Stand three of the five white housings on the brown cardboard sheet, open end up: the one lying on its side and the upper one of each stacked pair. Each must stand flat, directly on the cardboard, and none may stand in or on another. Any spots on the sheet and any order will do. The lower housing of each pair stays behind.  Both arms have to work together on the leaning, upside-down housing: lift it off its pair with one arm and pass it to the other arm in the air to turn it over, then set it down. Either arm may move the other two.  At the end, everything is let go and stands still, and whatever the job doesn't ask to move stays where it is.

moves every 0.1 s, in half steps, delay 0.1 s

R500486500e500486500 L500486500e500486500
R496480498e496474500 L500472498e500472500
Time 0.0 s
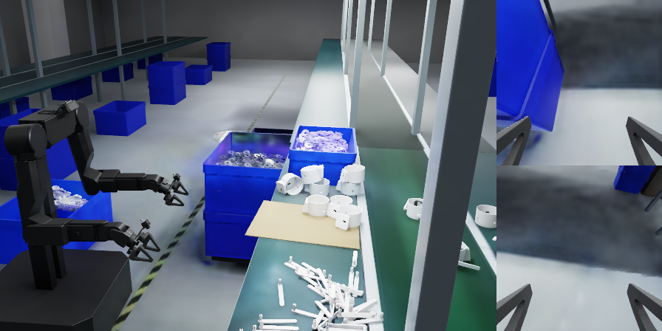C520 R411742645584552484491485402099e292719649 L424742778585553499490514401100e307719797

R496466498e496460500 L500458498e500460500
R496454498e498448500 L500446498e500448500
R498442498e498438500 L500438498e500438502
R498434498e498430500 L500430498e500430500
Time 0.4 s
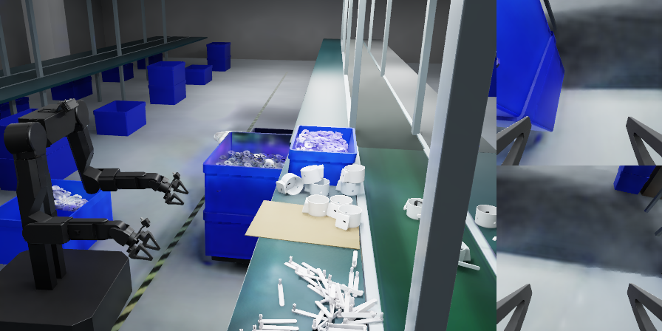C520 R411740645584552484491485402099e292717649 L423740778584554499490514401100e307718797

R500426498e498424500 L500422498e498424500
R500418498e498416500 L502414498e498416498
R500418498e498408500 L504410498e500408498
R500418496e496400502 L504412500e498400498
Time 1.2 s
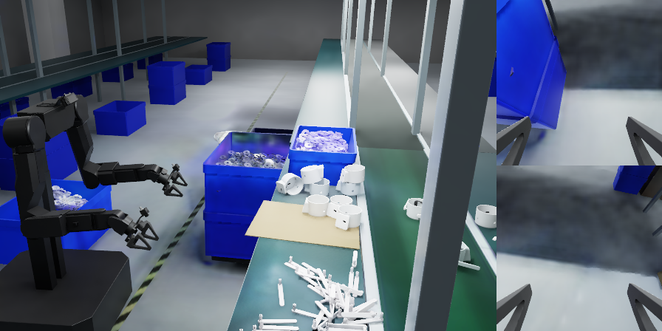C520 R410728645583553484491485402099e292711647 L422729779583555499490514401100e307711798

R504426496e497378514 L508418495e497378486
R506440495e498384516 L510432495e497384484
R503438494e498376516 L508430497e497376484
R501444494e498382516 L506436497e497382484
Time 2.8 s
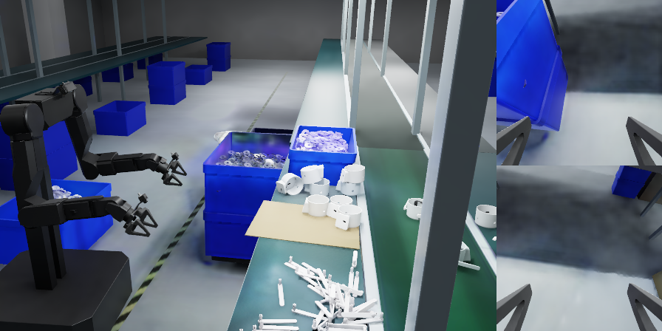C520 R410714645583553484491485402099e292699647 L423715778584555499490514401100e308699799

R503438494e496376518 L506432497e495376484
R502444496e496382518 L506438497e495382484
R503436494e496374516 L506430497e495374484
R501444494e498380518 L506436497e495380484
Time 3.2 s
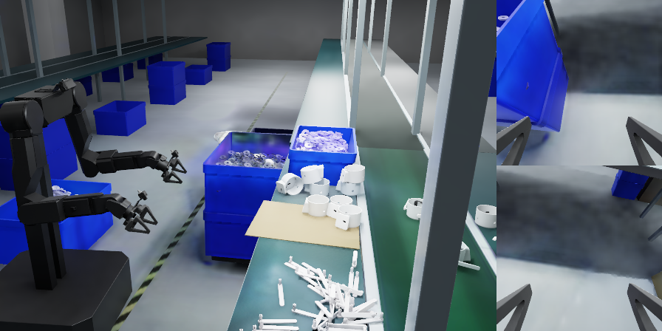C520 R410711646584553485491485402099e293696647 L423711778584554499490514401100e308696799

R503434494e496372518 L506428497e495372484
R501440494e496378518 L506434497e495378484
R503444494e496384518 L508438497e495384484
R503438494e496376518 L506432497e495376484
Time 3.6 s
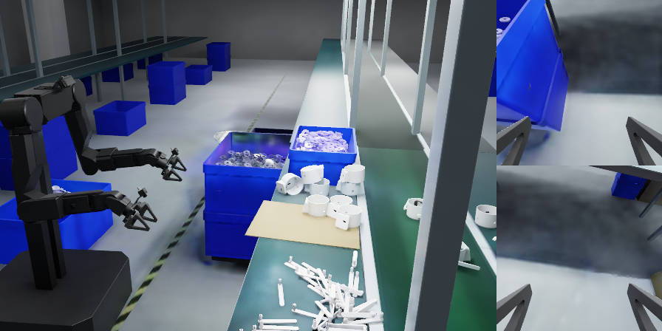C520 R410708646583553484491485402099e293693647 L423709778584555499490514401100e308693799

R501444494e496382516 L506438497e495382484
R501436494e496374516 L506430497e495374484
R501444494e496380518 L506436497e495380484
R503438494e496376518 L506432497e495376484
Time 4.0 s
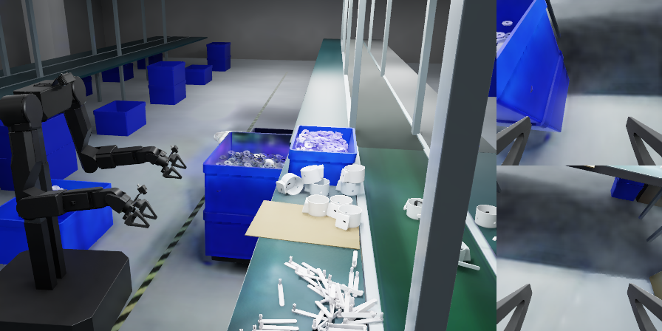C520 R410705645583553484491485402099e293690647 L423706778584554499490514401100e308690799

R501444494e496382518 L506438497e495382484
R503450494e496388518 L506444497e495388484
R501456494e496394518 L506450497e495394484
R500462496e496400516 L504456498e495400484
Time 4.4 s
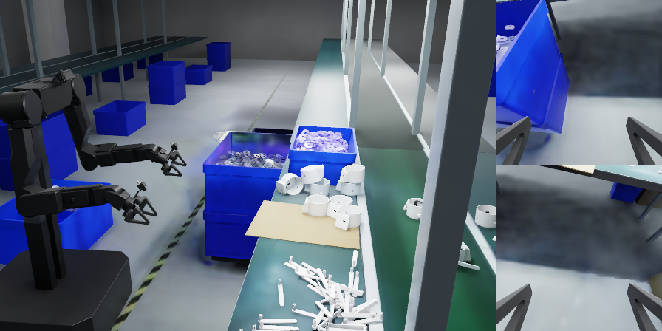C520 R410702646584552485491485402099e293687647 L423702778585553499490514401100e308687799

R499470494e496406516 L502462498e495406484
R497472494e496412516 L502464500e495412486
R498470496e496418516 L502464500e495418486
R498468500e498424516 L500466498e495424486
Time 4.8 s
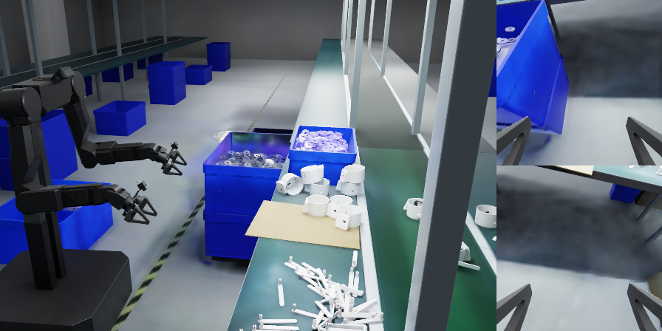C520 R410701644584552484491484402099e293684647 L423701778585553499490514402100e308684799

R500468504e498430516 L499466494e495430486
R500468504e499436514 L500466496e497434488
R500468502e499440510 L498468500e495440492
R500466500e499446506 L498468502e495446494
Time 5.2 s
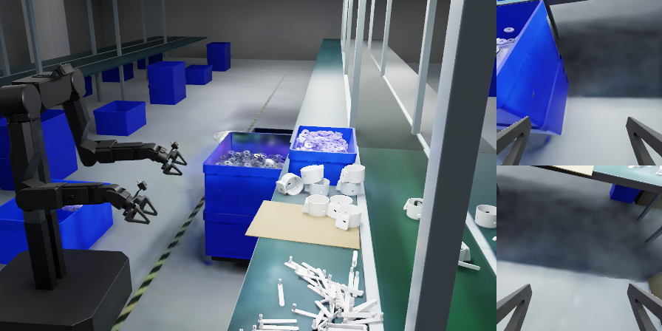C520 R411701645584552484491485402099e293681648 L424701778585553498489514402100e308681798

R500468500e498450504 L498468502e495452494
R500466500e498456504 L498468502e498456496
R500468500e500462502 L500468502e498462498
R500470502e500468502 L500472502e498468500
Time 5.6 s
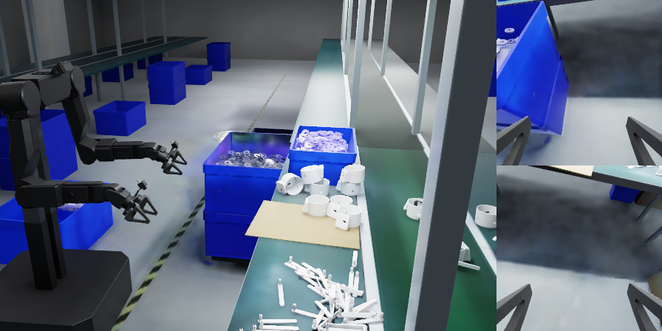C520 R411700645584552484491485402099e293678648 L424700778585553498489514402100e307678797

R500476500e500474500 L500478500e498474500
R500482502e500480500 L498484500e498480500
R500488502 L498490500
R502492502 L500494500
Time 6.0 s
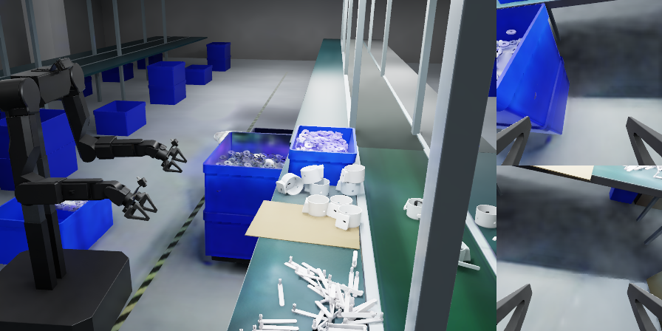C520 R411697645584552484491485402099e293676648 L424697778584554498489514402100e307676797

R502496500
R502496500
R500496500
R500496500
R502496500
hold
R486486517502492498500 L482480496
R471476535504486498500 L463462493498500500500
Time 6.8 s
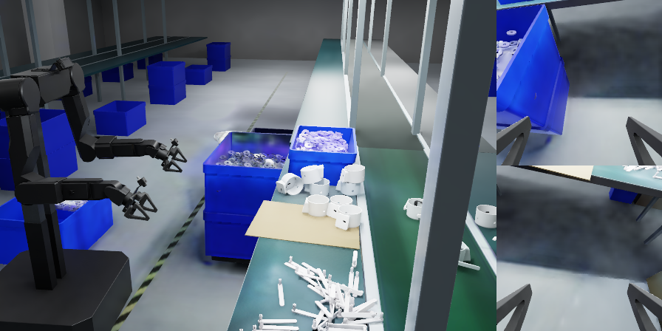C520 R410697645584552485491485401099e292675648 L423697778584554498489514402100e306676797

R451462553504478496500 L437438488494502499500
R443452560504474496500 L422428487492502499500
R438440562501472494500 L416414488494500497500
R438434568503470492500 L416406486494500497500
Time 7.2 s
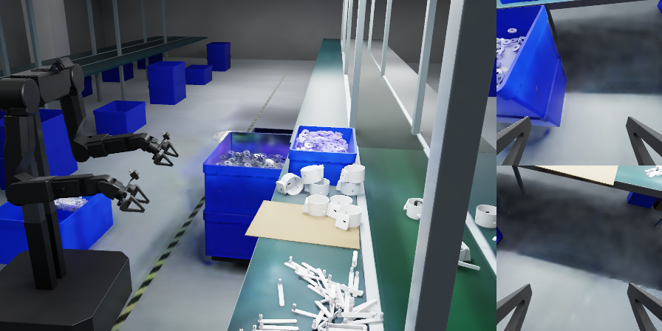C520 R401692657586552500506490401099e283675647 L412687776583556497488511401100e298676798

R434436571505470493500 L416404482492502497500
R432438571503470494500 L414406480490502497500
R433438573503468492500 L414406484491500495500
R433438575505468493500 L414406482489500495500
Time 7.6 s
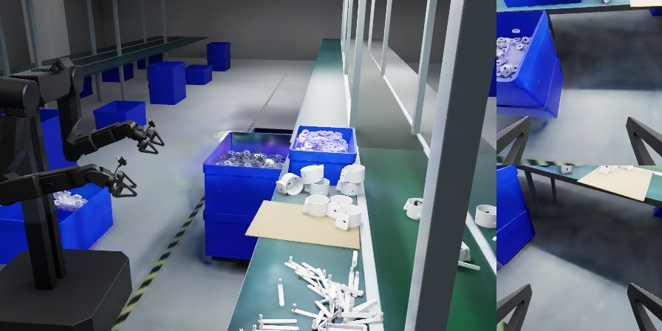C520 R389681672585548521527495404099e274673644 L395672773582557494488507401100e288676798

R432440571503470494500 L416410482490502497500
R433438575505468491500 L418412484492502497500
R433444573505470493500 L431424488494500497500
R436448566504472496500 L443436489494500497500
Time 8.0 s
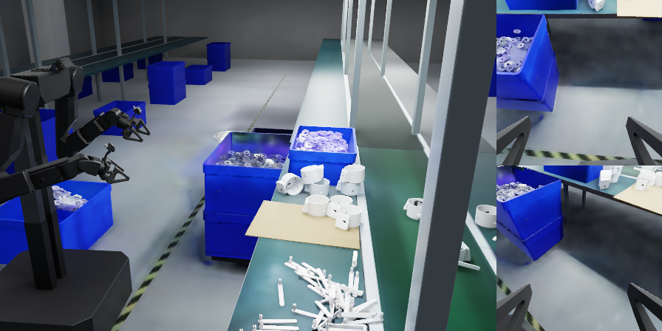C520 R376671687580544541546498411099e267671642 L380657770581557491487502401100e281675797

R445454557504476496500 L467464493
R456460544501480494500 L485482495
R472478525502488498500 L492500497
R487492507 L494500499
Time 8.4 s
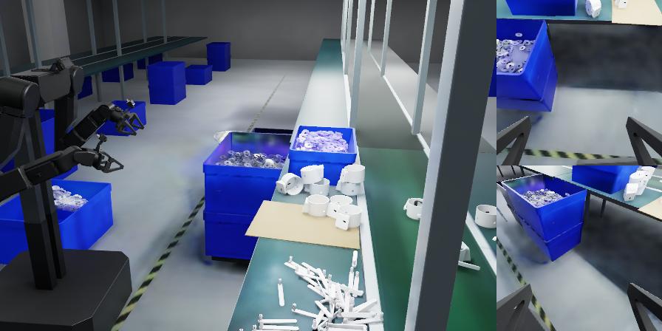C520 R367664697575540553559499419099e265670640 L375650769582556490487501401100e280675796

R494498501 L494500499
R494500499 L494500499
R494500499 L494498499
R494498499
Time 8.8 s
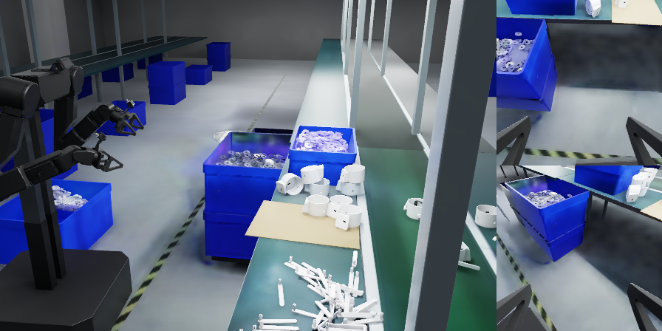C520 R367663698574540554559499419099e265670640 L375650769582556489487500401100e279675795

R494498501
R496498502
hold
hold
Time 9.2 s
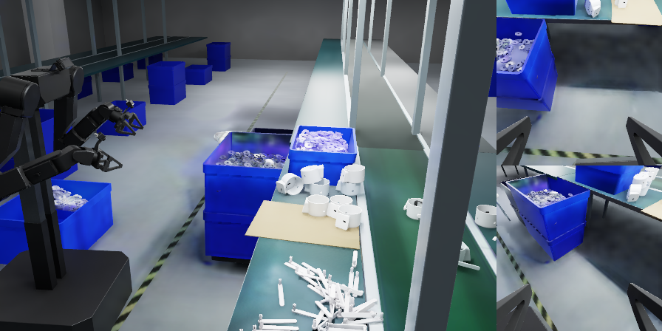C520 R366663698574540554560499420099e265669639 L374650769582556489487500401100e279675795

B505499500
B510499500
B515498500
B519497500
B521496500
B521496500
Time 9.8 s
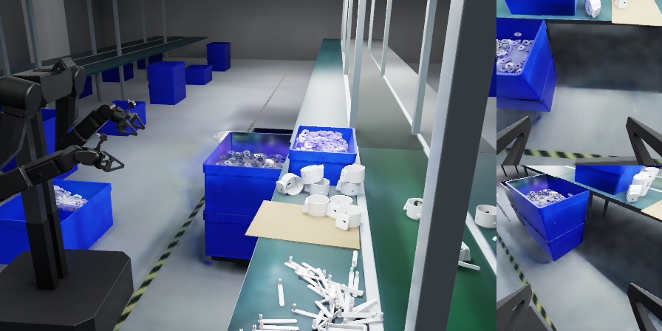C520 R369663697574540555560499420099e267669639 L377650769582556489487500401100e281675795

B521496500
B520496500
B520496500
B520496500
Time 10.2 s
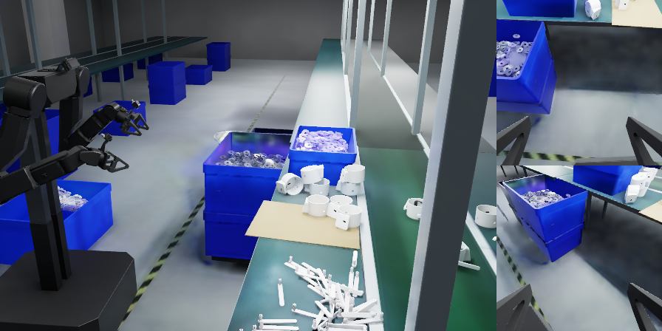C520 R374663696573540555560499420099e272669638 L382650767582556489487500401100e286675794

B520497500
B521497500
B521497500
B521496500
